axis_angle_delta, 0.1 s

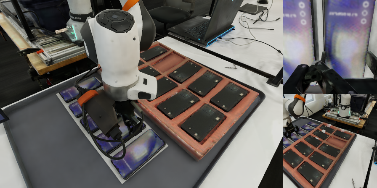R 621 -285 21, 0 0 -100, -99 12 0, 69. Camera 858 -480 466, -47 54 -69, 74 67 2

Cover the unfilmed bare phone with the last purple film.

rotation: -0.56 0.16 0.82 0.1; gripper: 8.2
